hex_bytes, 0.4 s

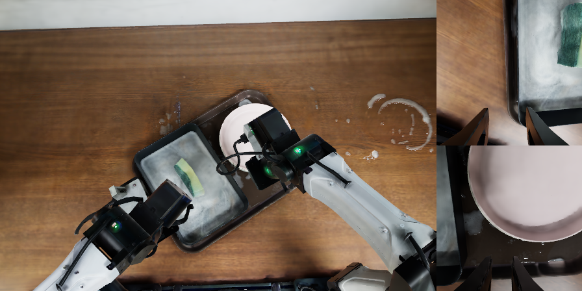R 101 788 244, -15 96 23, 87 2 50, 18. L -131 766 115, -2 97 26, 84 -12 52, 34. Camera 894, 0 93 35, 100 0 0

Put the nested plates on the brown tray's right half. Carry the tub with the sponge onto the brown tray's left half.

8008008127F68027FBCC47FF7F67F37F8804802A2E
